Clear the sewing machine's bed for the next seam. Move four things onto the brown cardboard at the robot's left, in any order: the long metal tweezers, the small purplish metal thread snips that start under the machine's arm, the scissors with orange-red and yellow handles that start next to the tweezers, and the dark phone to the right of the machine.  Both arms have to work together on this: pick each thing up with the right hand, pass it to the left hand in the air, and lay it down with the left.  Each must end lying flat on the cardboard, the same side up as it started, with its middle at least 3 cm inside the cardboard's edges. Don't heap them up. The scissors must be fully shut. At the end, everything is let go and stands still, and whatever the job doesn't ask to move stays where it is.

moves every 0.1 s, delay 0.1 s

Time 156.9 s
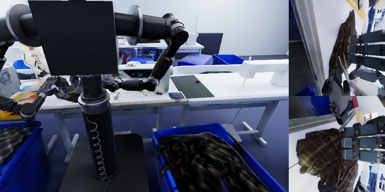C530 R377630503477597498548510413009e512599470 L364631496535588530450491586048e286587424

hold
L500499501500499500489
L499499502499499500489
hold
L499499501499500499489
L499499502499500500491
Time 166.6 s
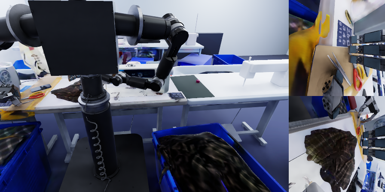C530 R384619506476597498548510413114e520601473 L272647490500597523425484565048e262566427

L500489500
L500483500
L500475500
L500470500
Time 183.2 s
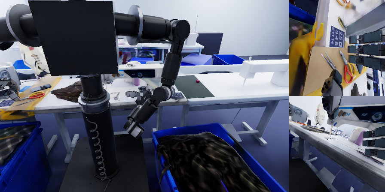C530 R479633498417528548445452432114e524591425 L272636490500597523425484565048e256558433

R503501500
R503502500500502499500
R503502500
R503501501
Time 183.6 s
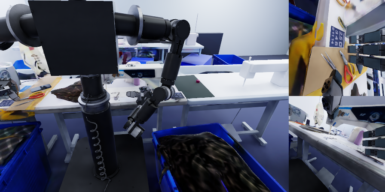C530 R480633498418527550443453433114e523591425 L272636490500597523425484565048e256558433

R503501501499502500500
R503501501
R502502500
R503502500499501499500
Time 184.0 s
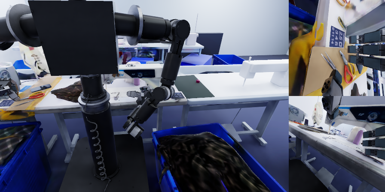C530 R481632499418527551443452434114e523591425 L272636490500597523425484565048e256558433

R503501500
R503502500499502499500
R502502500
R501502501
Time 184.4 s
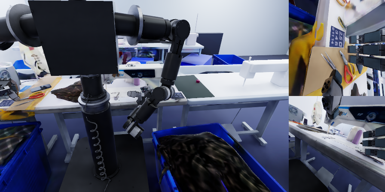C530 R482632498419527552441452435114e523591424 L272636490500597523425484565048e256558433

hold
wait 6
R501498500
R501494500
R500489499
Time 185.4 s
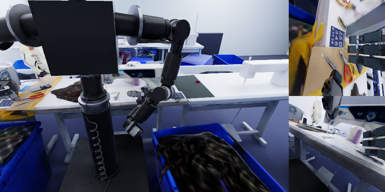C530 R482632499420529553440452436114e523590424 L272636490500597523425484565048e256558433

R500485499
R500482500501500500489
R500481500501500500489
R500483500500500501493
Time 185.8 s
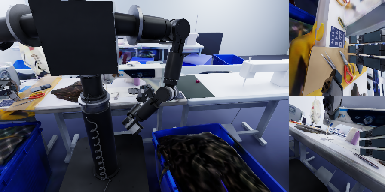C530 R483626499421530553439452437103e528589420 L272636490500597523425484565048e256558433

R500483499500500501489
R500486499500500500495
R500488500501500500493
R500493500e506502501
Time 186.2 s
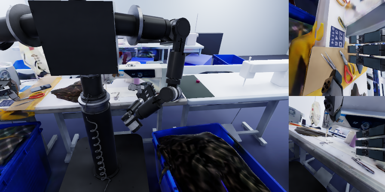C530 R483620499421530553439452437086e531588418 L272636490500597523425484565048e256558433

Re504503503
hold
hold
R500500500499500500500e502500500
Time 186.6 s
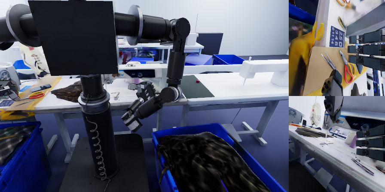C530 R483619498420530553440452436087e532588418 L272636490500597523425484565048e256558433

R501502502498500498500e503500500
R503504504498500496500e505501501
R503506505496500495500e508502501
R504508507494500494500e510502502
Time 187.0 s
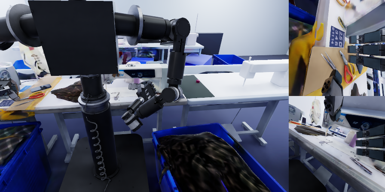C530 R483620500422534552437453438087e534589418 L272636490500597523425484565048e256558433

R506510508493499492500e512502502
R507511508493499490500e514502502
R507512508492499490500e515503504
R507512507491498489500e517503504
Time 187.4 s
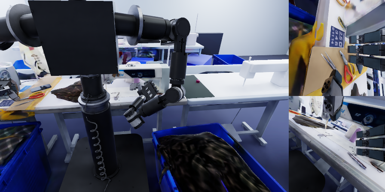C530 R486625503428550548431455442087e539589419 L272636490500597523425484565048e256558433

R508512506490497488500e518502504
R508513505490497487500e519502504
R508512503490496486500e518502505
R508510502489495486500e521501505
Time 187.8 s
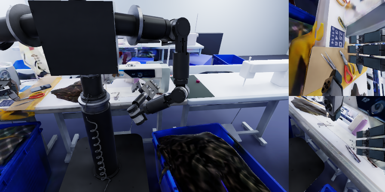C530 R490630506438570536425461446087e546590421 L272636490500597523425484565048e256558433

R508509500489494486500e521500506
R507508498490493485500e521500506
R507506496491493485500e520499506
R508504495491492485500e520499506
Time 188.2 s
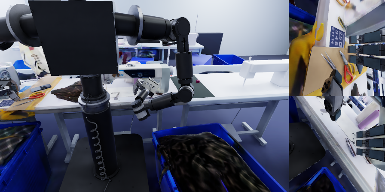C530 R493634506454587519422471445087e555590424 L272636490500597523425484565048e256558433

R508503495491491485500e520498506
R508502494492491486500e519498506
R508500492493491486500e517498506
R507499492494491487500e517498506
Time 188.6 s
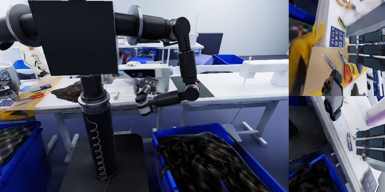C530 R497635504474597503424481438087e563590426 L272636490500597523425484565048e256558433

R507498493495492488500e514498506
R506497494495492489500e513497505
R505496494496492490500e512497505
R505496494497494492500e511498504
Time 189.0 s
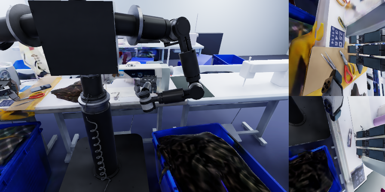C530 R500634501493599493429490430087e568589428 L272636490500597523425484565048e256558433

R504497495498495494500e508498503
R502498497498496496500e506498502
R501499498499498497500e503499501
Re501500501
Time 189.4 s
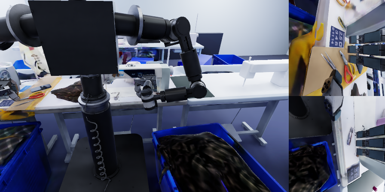C530 R502633500501600490433494426087e572588430 L272636490500597523425484565048e256558433

hold
hold
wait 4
R498506504500501500500e495501497
R493520511500504501500e480504491
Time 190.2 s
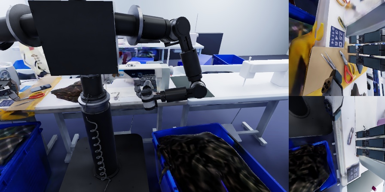C530 R502634499503599490433494426087e570588429 L272636490500597523425484565048e256558433

R489531514500506501500e468505486
R492527510499505500500e472504488
R497512504e487501495
R499502500
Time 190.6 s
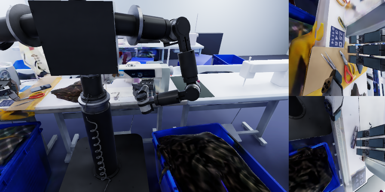C530 R499644503502599489428493430087e562589425 L272636490500597523425484565048e256558433

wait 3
R500501500
R500502500
R500502500
R500502500
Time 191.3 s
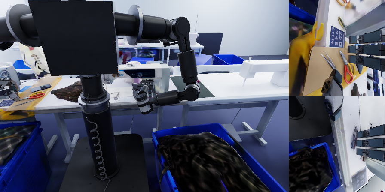C530 R499645504501599489428493431087e561589425 L272636490500597523425484565048e256558433

R500503500
R500503500
R500503500
R500503500
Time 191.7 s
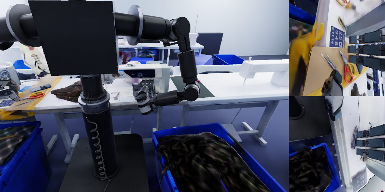C530 R499645504501599490428493431086e561590425 L272636490500597523425484565048e256558433

R500500500
R500500500
hold
hold
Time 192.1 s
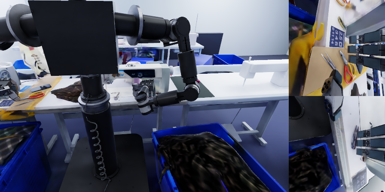C530 R499645504501599490428494431086e561590425 L272636490500597523425484565048e256558433

R501501499500502500500
R501502499500503500500
R503501499500506500500
R504500499500509500500
R505500499500512500500
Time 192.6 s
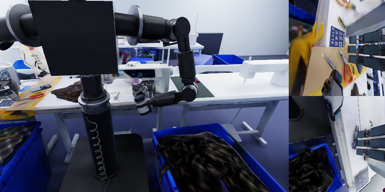C530 R499646504500599490424493435086e557590424 L272636490500597523425484565048e256558433

R507500499500515500500
R508500499500517500500
R509500499500518500500
R509500500499518500500
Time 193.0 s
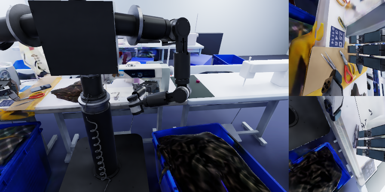C530 R502646503498600490411494454086e546591422 L272636490500597523425484565048e256558433

R509500501499518500500
R509500502500518500500
R510500502500518500500
R506500501500511500500
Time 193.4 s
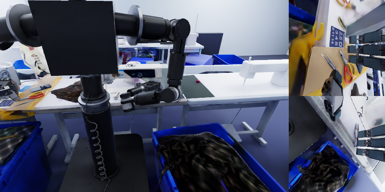C530 R507646504495599491402494480086e533592424 L272636490500597523425484565048e256558433

R505500501500509500500
R507500502500511500500
R507500502500511500500
R505500501500507500500
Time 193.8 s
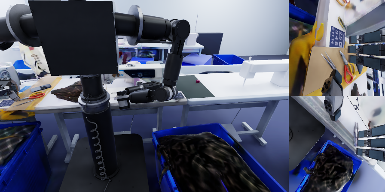C530 R510646505494599492400494496086e525592427 L272636490500597523425484565048e256558433

R504500501500506500500e497505511
R505500502500507500500e496506513
R505500502500507500500
R505500501500507500500
